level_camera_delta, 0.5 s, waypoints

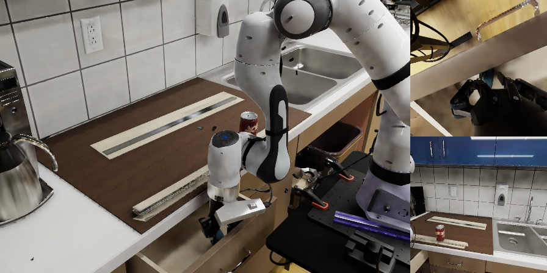R 47 841 860, -1 100 -2, -90 -1 -44, 50. Camera 881, 0 50 87, 100 0 0

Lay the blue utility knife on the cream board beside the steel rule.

R504488496502509498501
